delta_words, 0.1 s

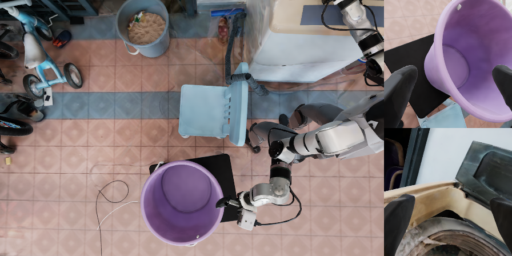R 406 797 556, -53 -16 83, 83 -31 47, 83. L 86 887 -239, -56 69 -45, -83 -43 36, 83. Camera 1704, -6 100 5, 100 6 0

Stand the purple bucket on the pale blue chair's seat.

L right 7 down 2 near 8 ccw 1 tipright 1
